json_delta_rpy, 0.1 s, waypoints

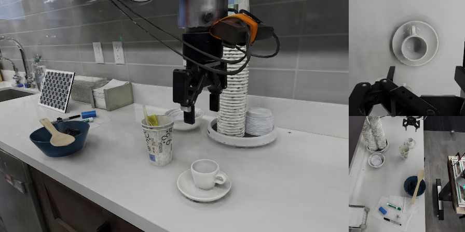R 526 -344 178, 0 1 -100, -100 8 0, 85. Camera 133 -573 341, 75 58 -33, 59 -80 -6

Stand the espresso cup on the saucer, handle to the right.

{"arm": {"position": {"x": -0.3, "y": -1.2, "z": 0.3}, "rotation": {"roll": -0.4, "pitch": 0.0, "yaw": -0.8}}}
